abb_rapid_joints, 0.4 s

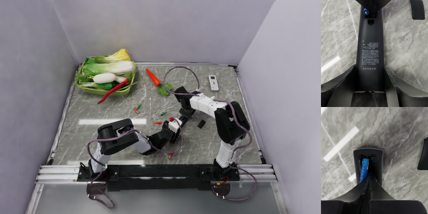R joints 29 106 69 -43 24 67, 328 -166 32, 34 -28 -90, -63 -77 0, 3. L joints -67 116 42 50 -26 -10, 240 -88 18, 73 -59 -34, -63 -78 0, 47. Camera -181 20 953, 52 -3 -85, -1 -100 2
T_ROB_R: MoveAbsJ [28.8,106.2,68.7,-43.4,24.4,66.8], vmax, fine, tool0;
T_ROB_R: g_MoveTo 2.7;
T_ROB_L: MoveAbsJ [-67.3,115.5,42.3,50.4,-26.4,-10.1], vmax, fine, tool0;
T_ROB_L: g_MoveTo 47.4;

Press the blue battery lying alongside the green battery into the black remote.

T_ROB_R: MoveAbsJ [30.1,104.2,71.5,-49.0,24.2,68.2], vmax, fine, tool0;
T_ROB_R: g_MoveTo 5.0;
T_ROB_L: g_MoveTo 1.8;
